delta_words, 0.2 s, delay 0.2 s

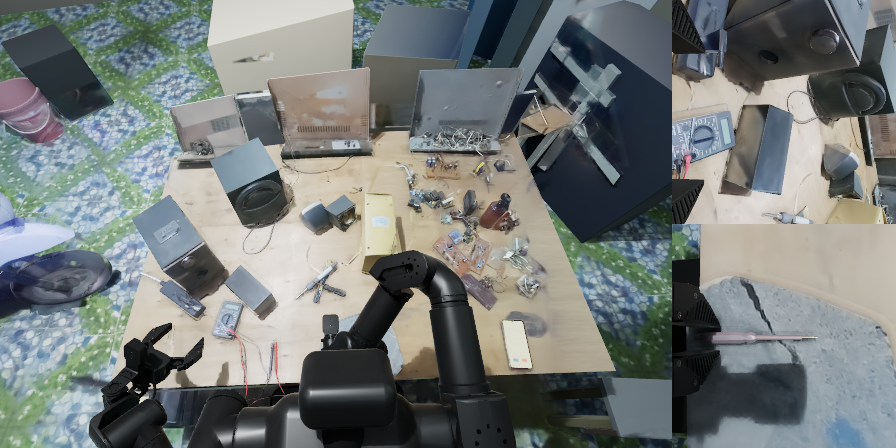R -6 1157 100, -2 99 -11, 100 2 3, 23. L -441 1026 214, 30 58 76, 93 1 -37, 108. Camera 1182, 0 87 49, 100 0 0

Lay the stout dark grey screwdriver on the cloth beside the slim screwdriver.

R right 2 up 25 away 11 tipnear 1 cw 2 tipleft 1 open 1
